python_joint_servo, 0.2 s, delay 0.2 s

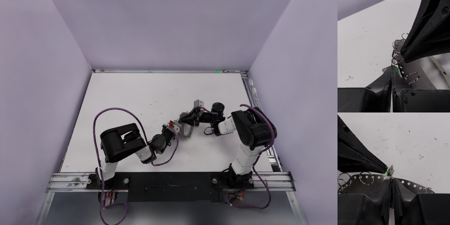R joints 13 107 32 64 -68 -8, 304 -70 94, 13 99 -7, 99 -13 -5, 2. L joints -62 115 31 86 -31 11, 287 -30 91, 86 -51 0, -50 -85 -19, 2. Camera -110 11 854, 52 -1 -86, -1 -100 0
right.servo_j([0.235, 1.874, 0.566, 1.111, -1.195, -0.137])
right.gripper.move(0.002)
left.servo_j([-1.077, 2.015, 0.536, 1.493, -0.546, 0.191])
left.gripper.move(0.002)

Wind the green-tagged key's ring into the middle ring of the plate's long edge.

right.servo_j([0.232, 1.870, 0.565, 1.149, -1.182, -0.131])
right.gripper.move(0.000)
left.servo_j([-1.112, 2.036, 0.562, 1.552, -0.661, 0.202])
left.gripper.move(0.000)
